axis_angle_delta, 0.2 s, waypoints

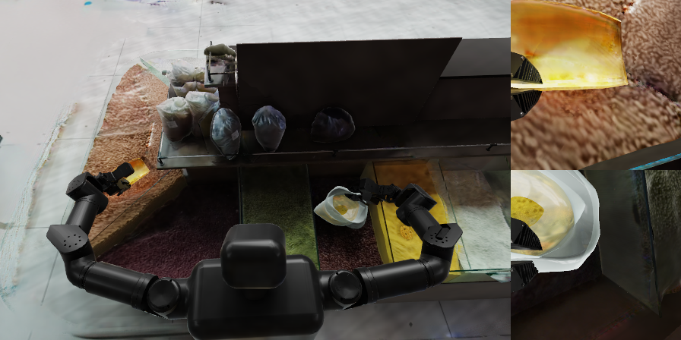R 479 -435 159, 43 53 -73, 90 -32 30, 8. L 563 553 166, 49 -11 -86, -77 -51 -38, 4. Camera -192 6 1363, 56 -2 -83, -4 -100 0

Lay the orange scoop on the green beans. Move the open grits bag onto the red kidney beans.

right position: 0.0 0.0 0.0; gripper: 0.0
left position: -2.5 -2.3 1.9; rotation: -0.98 -0.11 -0.16 6.1; gripper: 0.0
